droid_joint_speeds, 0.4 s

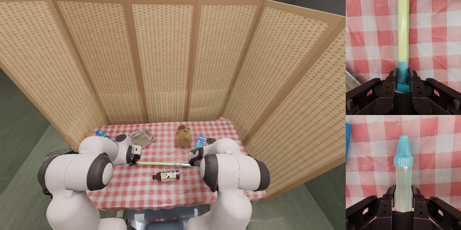R joints -5 12 -2 -148 3 161 37, 438 -308 37, 1 1 -100, -100 4 -1, 24. L joints 5 12 -9 -146 -11 158 54, 454 208 48, 1 -10 -99, -100 3 -1, 17. Camera -48 -47 1097, 69 -3 -72, -1 -100 3

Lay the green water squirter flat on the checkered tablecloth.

[0.00, 0.00, 0.00, 0.00, 0.00, 0.00, 0.01, 1.00, 0.00, 0.00, 0.00, 0.00, 0.00, 0.00, 0.00, 1.00]
